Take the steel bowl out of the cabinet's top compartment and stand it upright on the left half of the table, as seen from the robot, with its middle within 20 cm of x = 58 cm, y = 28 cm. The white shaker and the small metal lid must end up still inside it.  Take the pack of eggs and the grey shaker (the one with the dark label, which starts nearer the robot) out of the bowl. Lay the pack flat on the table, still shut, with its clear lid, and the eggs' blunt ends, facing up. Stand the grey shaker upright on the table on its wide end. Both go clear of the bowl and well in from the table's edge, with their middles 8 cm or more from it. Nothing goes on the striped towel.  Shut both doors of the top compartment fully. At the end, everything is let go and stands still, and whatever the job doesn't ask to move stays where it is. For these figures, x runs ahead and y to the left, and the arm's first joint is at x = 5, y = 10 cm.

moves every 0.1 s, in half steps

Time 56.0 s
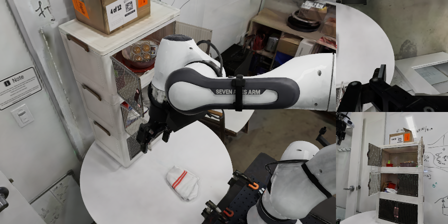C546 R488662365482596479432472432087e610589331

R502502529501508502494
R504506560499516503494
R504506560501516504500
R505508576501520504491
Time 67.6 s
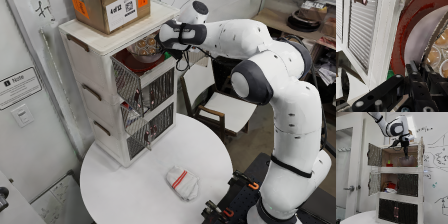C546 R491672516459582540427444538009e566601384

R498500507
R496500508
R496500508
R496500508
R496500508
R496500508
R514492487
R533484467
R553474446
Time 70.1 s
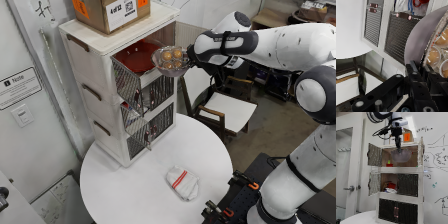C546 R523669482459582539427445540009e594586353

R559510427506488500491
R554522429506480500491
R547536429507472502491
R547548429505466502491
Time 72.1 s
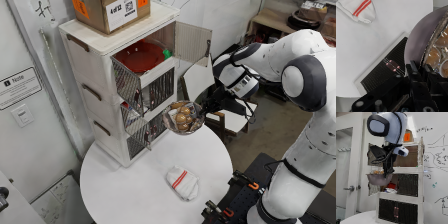C546 R536715452444583500419446478009e590588363

R490556465502476506491
R493562460502476506491
R492564452502476506491
R489570444501476508491
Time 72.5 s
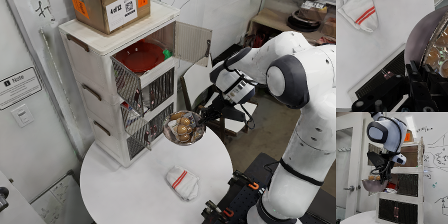C546 R536726446445583492422446468009e583590368

R489558451501480508491
R488562447501480508491
R485564444503480508491
R485570438503478508491
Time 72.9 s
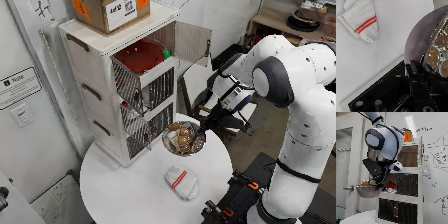C546 R535736439446583487425445462009e576592372

R488558447502482506491
R486560446500482506491
R481564445501482508491
R475570439501480508491
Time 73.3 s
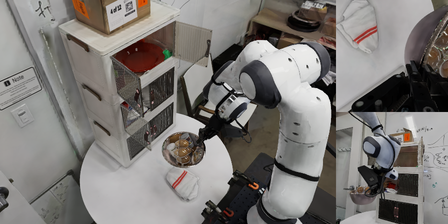C546 R534745432447583482429445456009e569596376

R481558450501484508491
R478562448500484506491
R472564450501486508491
R465570448501484508491
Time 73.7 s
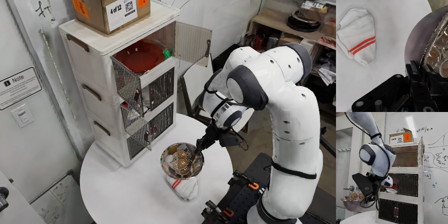C546 R531755424449583477432445451009e562600379

R472558461501486508491
R468562462503486508491
R464564462503486508491
R455570456503486508491
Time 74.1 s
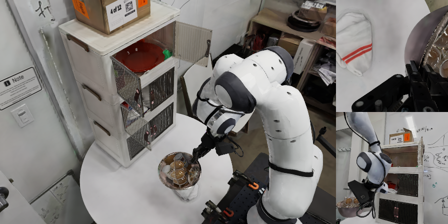C546 R528763419451583474435445447009e556605382

R464558462501488508491
R460562463500488506491
R455564462503488508491
R448570459503488508491
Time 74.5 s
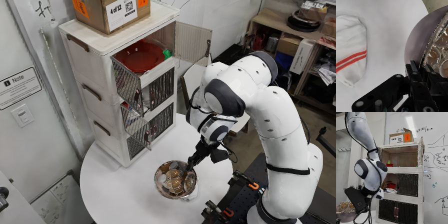C546 R521773412452582470439444443009e548612385

R458558464502490506491
R458562464502490506491
R454564465502490506491
R447570461504490505491
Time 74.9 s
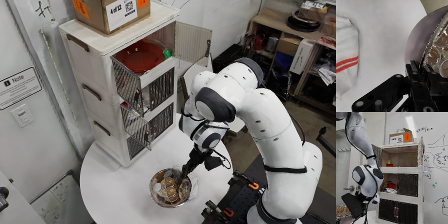C546 R515781407452582467443443441009e542620386

R457558468504492505491
R457562466503492503491
R457566466505490502491
R452572464505490502491
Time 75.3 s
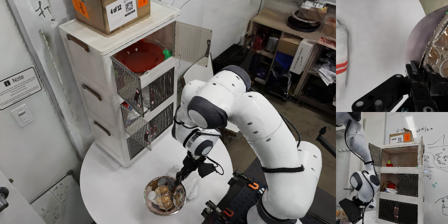C546 R507789402453581464446442439009e536627387

R462562471505492502491
R468572473504492501491
R473580477504494501491
R471590478505494502491
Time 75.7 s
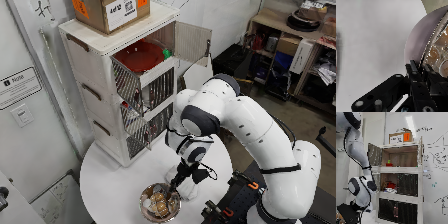C546 R502799398455581462448442437009e531636387

R479576482505496502491
R487582487505496502491
R494580494507498502491
R497576497507500502491
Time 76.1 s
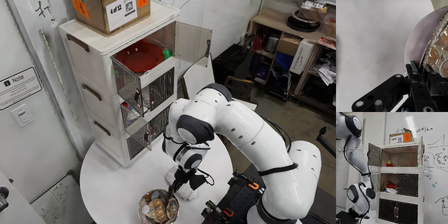C546 R500809396455581462450442436009e528646388

R497570497505500502491
R499556496
R497546499
R497536499505500502491
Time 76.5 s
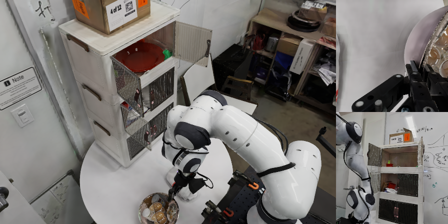C546 R500817396456581461450442436009e526653389

R497530499506502504491
R497526497506502504491
R499526496
R501520496
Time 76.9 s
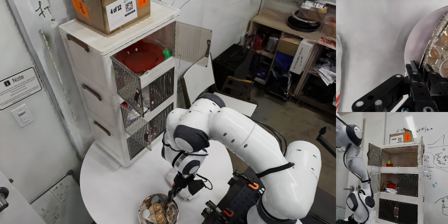C546 R499821396456581462450442435009e525657389

R501520496
R501520496
R501516496
R501512496
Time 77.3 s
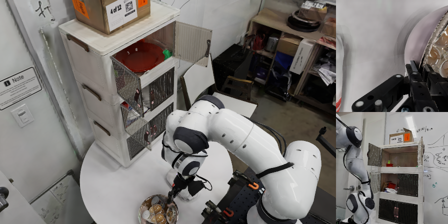C546 R499823396456581462450443435009e525659389

R503508497
R503506497
R505506496503502501517
R508506497502500499517
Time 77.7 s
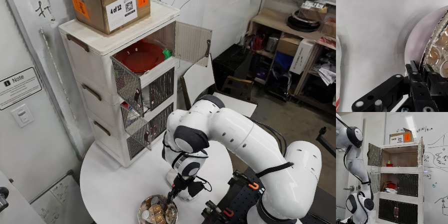C546 R499823396454581463450442435014e526659390

R508504497502500499517
R504502499500500500507
hold
hold
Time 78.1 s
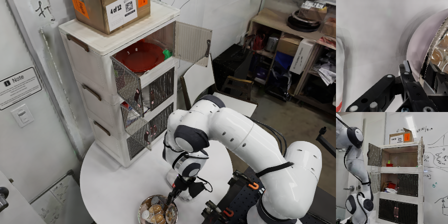C546 R499824395454581464450443435026e526659391

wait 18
R514472510
R526448521
R530420515500502487507
R529398505498506475507
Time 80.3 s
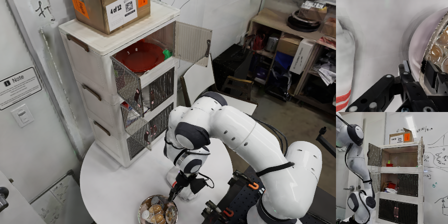C546 R502821399456582464450444434028e527656391

R516394484497510461511
R507398470498510452506
R499410460503510446510
R498422456504510444506
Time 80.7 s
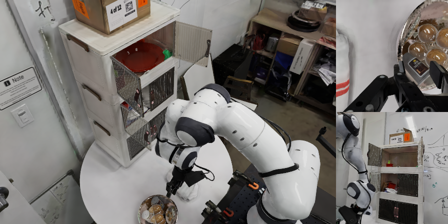C546 R501806397472589463436454438043e526641382

R494438464511512446508
R491452474515514446500
R484470484523514450505
R477484493531514454500
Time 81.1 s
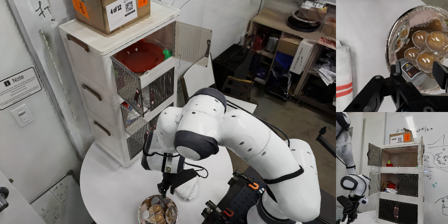C546 R498799394492594468425473440049e522635369

R466500499536514458500
R458512506540512461500
R447526512543512464500
R445538519545510464500
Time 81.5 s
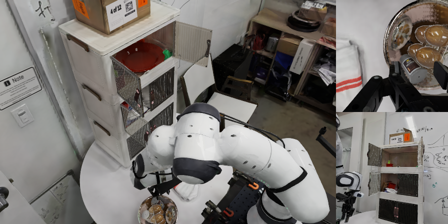C546 R492797392512598485418501443051e518637350

R445546523547510465500
R442548522546508463500
R445548519543508466505
R448544520538506470505
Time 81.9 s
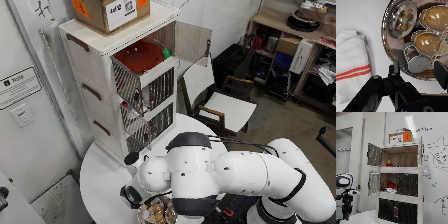C546 R484801393529596504418527449054e515648334

R456540519531506474500
R468532517521504482500
R474528515518502483500
R477522512514502487500
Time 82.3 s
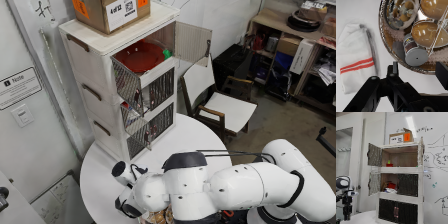C546 R480804395537592514420539455056e514658328

R475520507514502487500
R475520502514502487500
R475520500516502486500
R476520498516502486500
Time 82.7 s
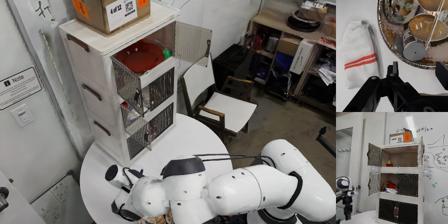C546 R477804396542589518421546459056e514663327

R480520498513500487500
R487518498509500490500
R493516498506500494500
R495514498
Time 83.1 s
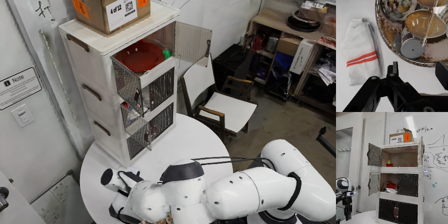C546 R476805397545587521423550461056e514667327

R496510495
R496510493
R496508493
R499506496
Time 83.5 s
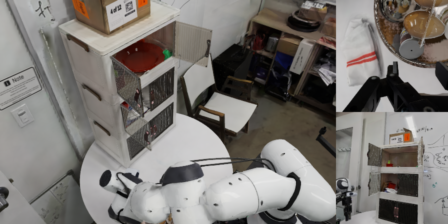C546 R475806396546586522423551461056e514668326

R499504498
hold
hold
hold
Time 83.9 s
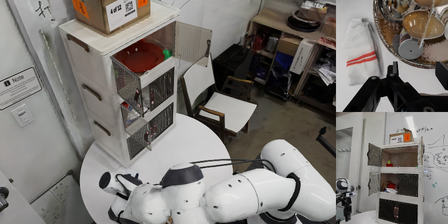C546 R475807396546585523424552462056e514670326

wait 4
R511514501499500503500
R518528504498500505500
R527540505498500505500
R530550507498500507500
R527554505497498510500
